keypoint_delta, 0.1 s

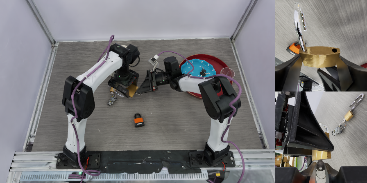R -14 838 481, -97 24 -4, 20 88 43, 19. L -60 839 488, -4 100 -1, 48 3 88, 67. Camera 954, -2 87 49, 100 3 0

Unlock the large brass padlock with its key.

R497500503502506504499494499 L498500501482499465521501536
